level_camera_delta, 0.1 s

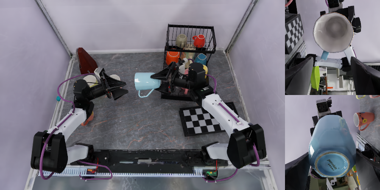R 27 668 447, -90 19 40, 14 98 -14, 76. L -119 684 431, 91 -2 41, -1 -100 -3, 65. Camera 965, -4 87 49, 100 5 0

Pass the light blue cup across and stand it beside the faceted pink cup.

R494471493504495511459 L498488504506498499501
